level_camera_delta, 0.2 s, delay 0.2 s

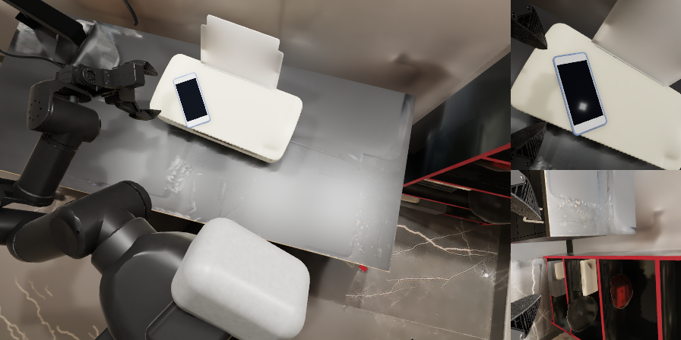R 415 894 -228, 30 59 75, 93 -2 -36, 92. L -261 906 410, 51 83 25, 8 24 -97, 92. Camera 1102, 0 98 21, 100 0 0

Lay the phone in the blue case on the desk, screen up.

L511501524517555555500
